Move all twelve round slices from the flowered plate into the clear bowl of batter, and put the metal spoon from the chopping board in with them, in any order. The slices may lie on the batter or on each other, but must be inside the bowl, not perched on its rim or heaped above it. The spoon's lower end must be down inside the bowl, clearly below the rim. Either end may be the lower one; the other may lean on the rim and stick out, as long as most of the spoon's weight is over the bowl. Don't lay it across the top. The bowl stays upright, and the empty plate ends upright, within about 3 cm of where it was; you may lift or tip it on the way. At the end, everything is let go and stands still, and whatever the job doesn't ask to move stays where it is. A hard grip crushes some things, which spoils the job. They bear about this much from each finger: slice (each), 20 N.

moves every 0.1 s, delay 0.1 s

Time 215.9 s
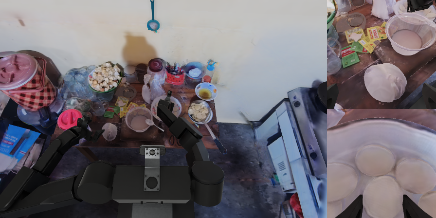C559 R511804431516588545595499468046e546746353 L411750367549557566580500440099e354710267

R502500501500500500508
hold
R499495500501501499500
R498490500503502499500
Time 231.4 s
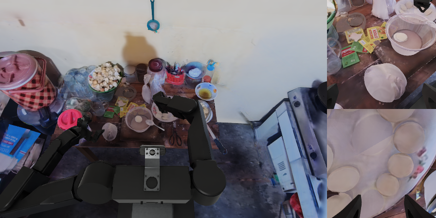C559 R517796416546589500584457533051e535706370 L411750367549557566580500440099e354710267

R522512502500502498500e514514498
R518511498499504500500
R514506500
R510501502
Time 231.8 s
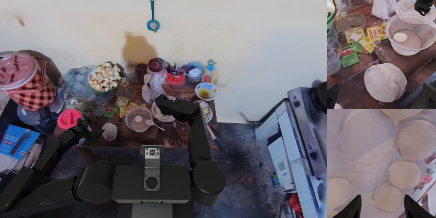C559 R520799416547588499584456532051e537709369 L411750367549557566580500440099e354710267

R510500502
R510500502
R509500501
R509500501
R509500501
R508500501
R505500501
hold
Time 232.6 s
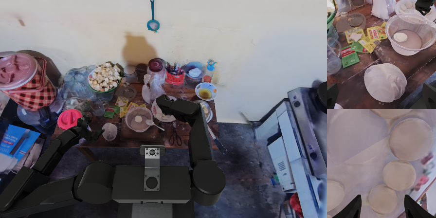C559 R522799416547588498584456531051e538710369 L411750367549557566580500440099e354710267

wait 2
R502502498499501500500
R504504496498502500500
R504504496497502500500
R505505496498503500500
R503503498
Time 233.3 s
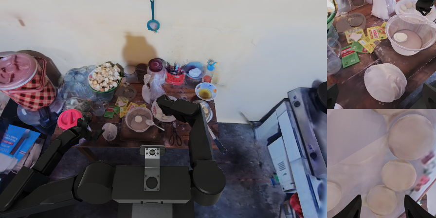C559 R523800415547588497584456531051e538710369 L411750367549557566580500440099e354710267

R502502498
R501501498
R501501498
R501501498
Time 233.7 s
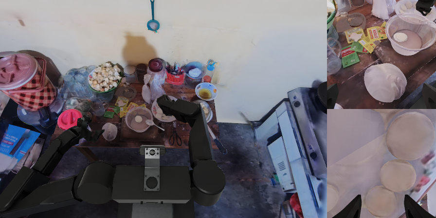C559 R524800415548588496584456530051e538710369 L411750367549557566580500440099e354710267

R500501498
R499501498
R499501498
hold
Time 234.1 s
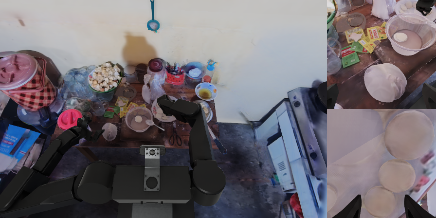C559 R524800415547588496585456530051e538711369 L411750367549557566580500440099e354710267

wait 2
R499501499499499500500
R498502498
R499503498499499500495
R498502498499499500495
R498501499499499500495
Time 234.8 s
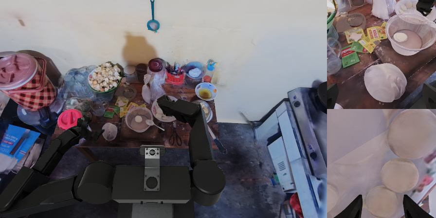C559 R524801414547588495585456531046e538711369 L411750367549557566580500440099e354710267

R499501500499499500495
R499501500500499500495
R500501500500500500495
R499501500500500500495
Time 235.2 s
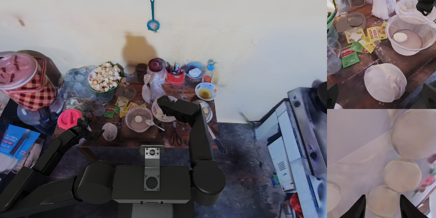C559 R524801414547588495584457532039e538711369 L411750367549557566580500440099e354710267

R499500500500500500495
hold
hold
R496496502500500500495
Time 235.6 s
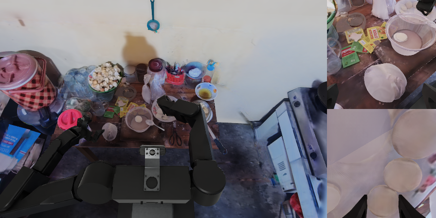C559 R524801414547588495585457531036e538711369 L411750367549557566580500440099e354710267

R494492503500500500508
R489482504
R483473505502498502500
R467456506504495507500
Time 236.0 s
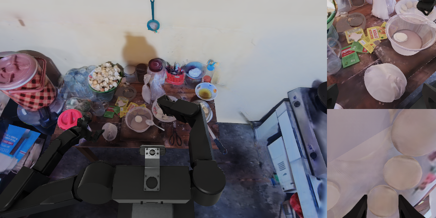C559 R524800413547588492585457530036e538708369 L411750367549557566580500440099e354710267

R454441504505492512500
R448439500505491513500
R450446494504492513500
R446456488503492513500
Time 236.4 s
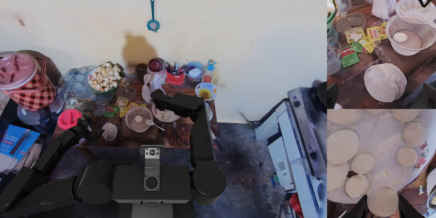C559 R505780414533594500589469534036e539697371 L411750367549557566580500440099e354710267

R441460486504491513500
R435466486505491513500e480477499
R427472482505490513500e471482498
R432485482506490510500
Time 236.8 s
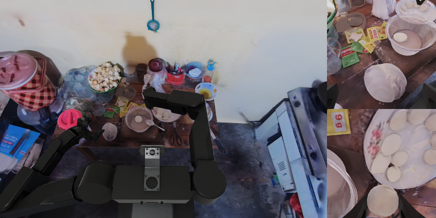C559 R484771409516599506591483539036e536693371 L411750367549557566580500440099e354710267

R439500482504492510500
R454521484503493510500
R462540483502493510500
R478546489501495508500
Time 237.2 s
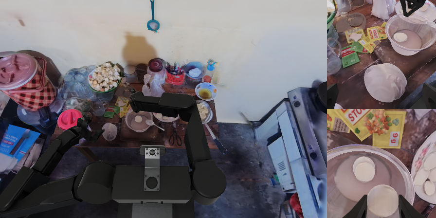C559 R465778403500599512588494547036e529698370 L411750367549557566580500440099e354710267

R486542496502497508500
R492527501503498505500
R496517500
R498505503e500511498
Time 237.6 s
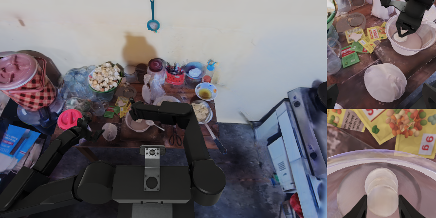C559 R462792402493599514587499549036e528711368 L411750367549557566580500440099e354710267

R497501504e501508498
R494500499500500502515
R496498500501499501515
R496495502501499501509
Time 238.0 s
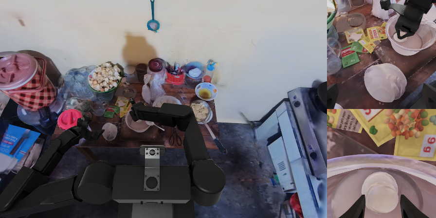C559 R462793402493599514587499549049e528713367 L411750367549557566580500440099e354710267

R497495501
R497495502
R497496502
R498496502
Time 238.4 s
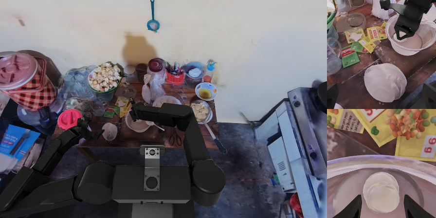C559 R462793402492599514587500549050e528713367 L411750367549557566580500440099e354710267

R498497501
R498497501
R498497500
R498498500
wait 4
R500485500500498497500
R502470500500497495500
R509448507502494492500
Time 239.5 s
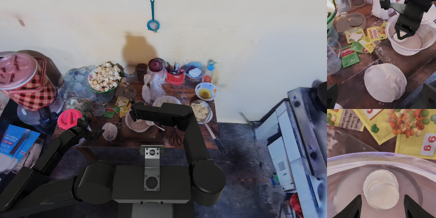C559 R462788402495599512586498550050e528708368 L411750367549557566580500440099e354710267

R518439509502493489500
R532453514502494489500
R545470517502495490500
R565494521500497488500
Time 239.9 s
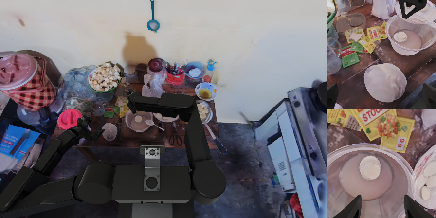C559 R468767406506599515580487558050e532693370 L411750367549557566580500440099e354710267

R573505523500496487500
R574515525501496486500
R573522525501496486500
R569533522500496486500
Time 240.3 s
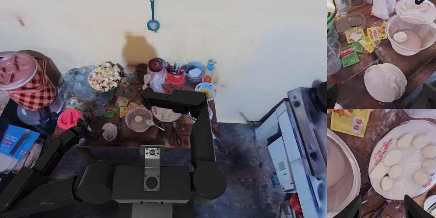C559 R492772413520597516570474567050e541690371 L411750367549557566580500440099e354710267

R570539523500498486500
R569548520499500486500
R568556516499500486500
R554549511499501491500
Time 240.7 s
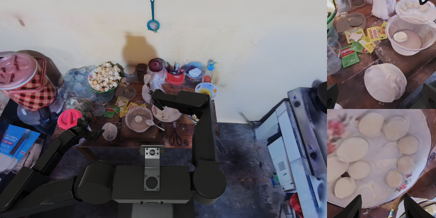C559 R512787421534592520558462572050e545696371 L411750367549557566580500440099e354710267

R543538507499504496500e516534496
R532524506500504498500e518528496
R524522501498506501500
R518514501499503499500
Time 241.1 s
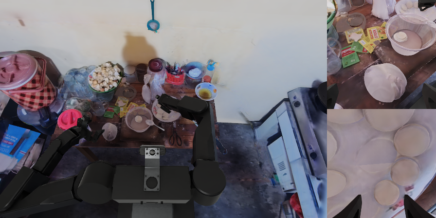C559 R521797423538591519557461572050e547705370 L411750367549557566580500440099e354710267

R514508502
R511506500
R510506499e507508498
R510506499e507508498
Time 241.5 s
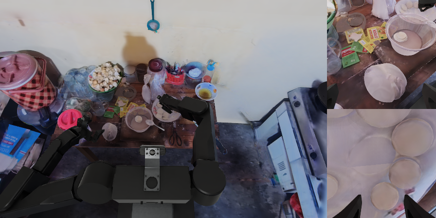C559 R522797424538590521556459572050e548707369 L411750367549557566580500440099e354710267

R510508497499503501500
R514506498499503499500
R512504498
R506503499
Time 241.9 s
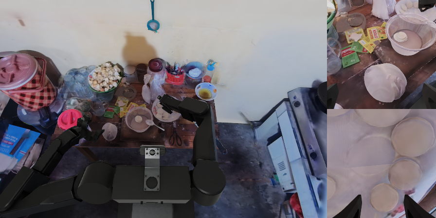C559 R524799424538590519558460571050e549708369 L411750367549557566580500440099e354710267

R502503498
R502502499
hold
hold
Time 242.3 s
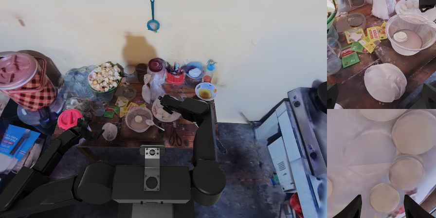C559 R524799423538590519558460571050e549708369 L411750367549557566580500440099e354710267

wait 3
R502501500
R505504499500498499500
R506505498499498498500
R505505498499498498500
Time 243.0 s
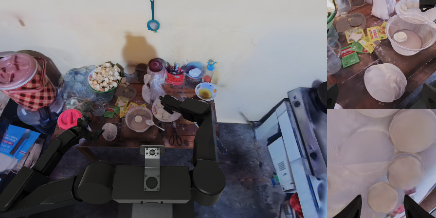C559 R526800423539590518558461572050e550709369 L411750367549557566580500440099e354710267

R503504499
R501502500
hold
hold
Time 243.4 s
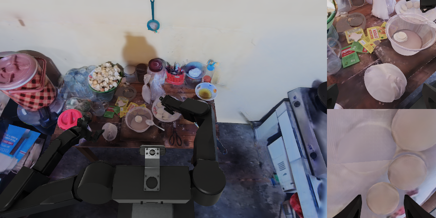C559 R526801423539590518557461572050e550709369 L411750367549557566580500440099e354710267

hold
hold
hold
hold
hold
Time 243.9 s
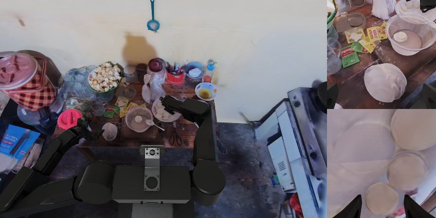C559 R527801423540590518557460572050e550709369 L411750367549557566580500440099e354710267

R499501499
hold
R499501499500500500495
R500501499500500500495
R500501499500499500495
R499501499500499500495
R499501499500500500495
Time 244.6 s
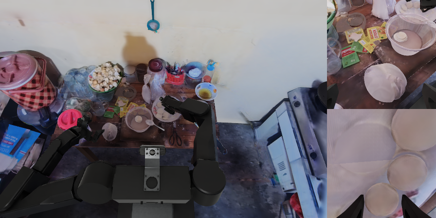C559 R527801423540590519556460572042e550709369 L411750367549557566580500440099e354710267

R500501499500500500495
R499501499500500500495e503504499
hold
R499502498
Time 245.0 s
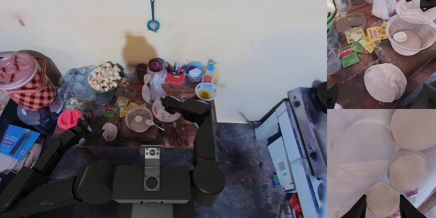C559 R527801423542589520555458572038e550710369 L411750367549557566580500440099e354710267

R500501499499501501508
hold
hold
hold
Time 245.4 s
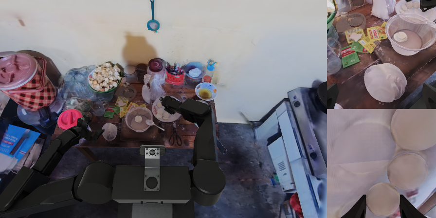C559 R527801423541589519556459572038e550710369 L411750367549557566580500440099e354710267

hold
hold
R497497499
R494493499500499500500
R489482500
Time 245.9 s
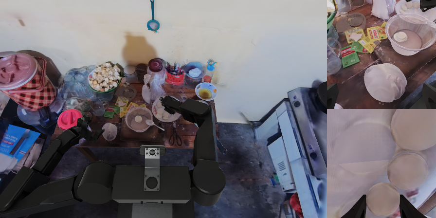C559 R527801423541589519556459572038e551710369 L411750367549557566580500440099e354710267

R483472500500499502500
R468454499501502508500
R459436502504505511500
R450432500505504513500
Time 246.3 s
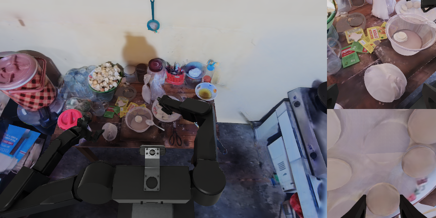C559 R516788419534593514565466568038e551704369 L411750367549557566580500440099e354710267

R444440493504503513500
R440451486502502512500e484469504
R434454483502502512500e475469504
R427457484505500510500
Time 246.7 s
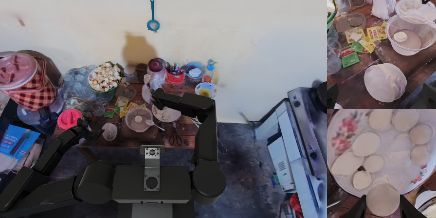C559 R500775414521597511576477561039e549698370 L411750367549557566580500440099e354710267

R426467479504501512500
R430484477502502512500
R433497477502501511500e462504499
R444521477500502510500e466519497
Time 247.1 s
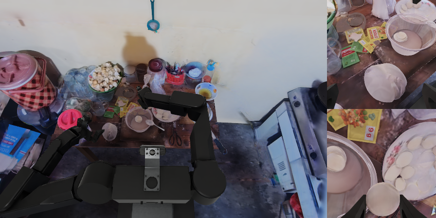C559 R474769407505599514583488555039e539697370 L411750367549557566580500440099e354710267

R457533483501502508500
R476542492500505508500
R486542498500505508500
R492527502501504505500
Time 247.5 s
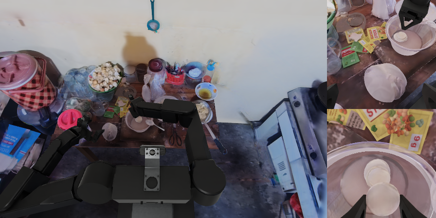C559 R463786401493599513586499552039e532708369 L411750367549557566580500440099e354710267

R495515503501502502500
R493502505
R493497505
R492495504503500500516
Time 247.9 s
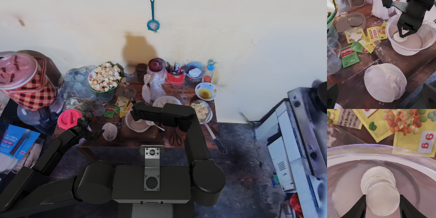C559 R463792401492599512587501549039e532714367 L411750367549557566580500440099e354710267

R493494503503499500516
R493493502502499500510
R494493503
R493493503
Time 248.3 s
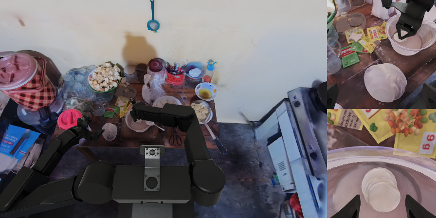C559 R463792401492599513587501550053e531715367 L411750367549557566580500440099e354710267

R494494503
R497495504
R500497504
R501497503
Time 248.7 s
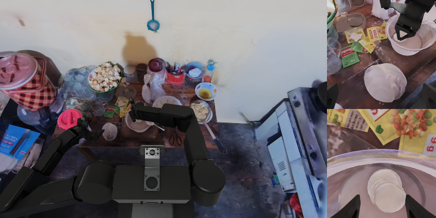C559 R461791401491599513587501550053e530714367 L411750367549557566580500440099e354710267

R500497502
R500497502
R500497502
R500497501
hold
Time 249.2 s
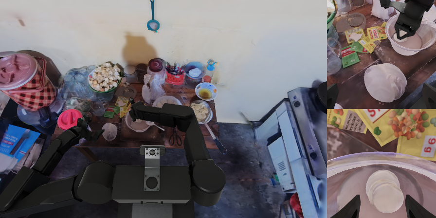C559 R461791401491599514587500550053e530714367 L411750367549557566580500440099e354710267

hold
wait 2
R500487500498500502500
R500473500496499504500
R504456502494499506500
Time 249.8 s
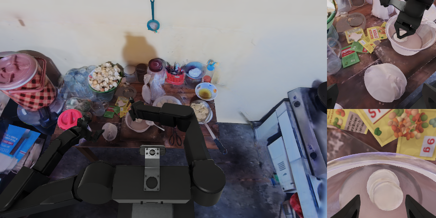C559 R460786401490599512586503550053e532711368 L411750367549557566580500440099e354710267

R513451505493500506500
R521463508494500506500
R524477506495499505500
R538492506493500505500
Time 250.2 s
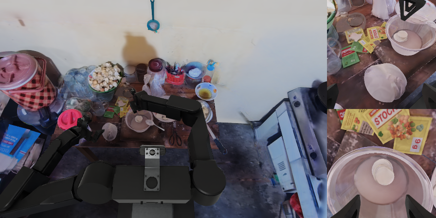C559 R465770404482598504585513551053e542704370 L411750367549557566580500440099e354710267

R550496510491500507500
R562505516490501507500
R566515517490502507500
R563529512489503507500
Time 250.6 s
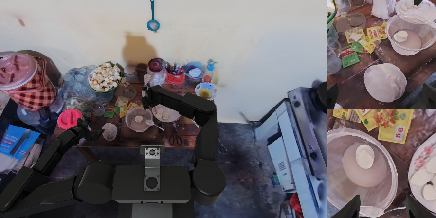C559 R484768409472596493580527553053e558705368 L411750367549557566580500440099e354710267

R563542507487504507500
R556557500486504506500
R548562497488504506500
R531555492492504503500
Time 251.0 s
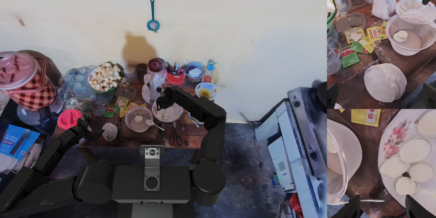C559 R502786409462590479576544549053e569713364 L411750367549557566580500440099e354710267

R521547491495505500500
R512531491497503499500
R509525492498502499500
R507520492
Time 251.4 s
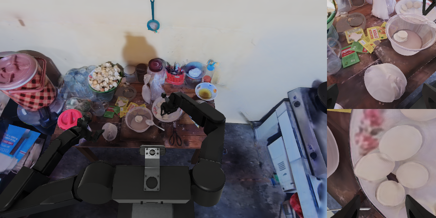C559 R505793408460589479576545546053e569719362 L411750367549557566580500440099e354710267

R507518492497501499500
R507515493497501498500e499502500
R506513494498501498500e499501500
R506510494
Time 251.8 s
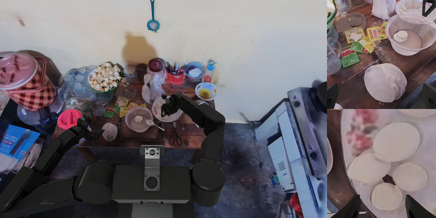C559 R506797407461589478577545546053e569720362 L411750367549557566580500440099e354710267

R504506496
R504506496
R503506496
R503506496
R502504497
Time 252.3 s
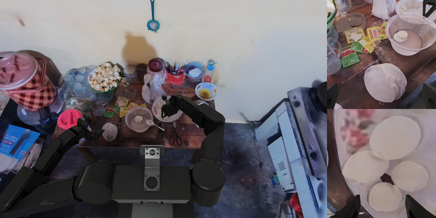C559 R506797407461589478577545546053e569720362 L411750367549557566580500440099e354710267

R502502499
R502502499
R502502499
R502502500
R502502499
R502501500
R502501500
R502501500
R502501500
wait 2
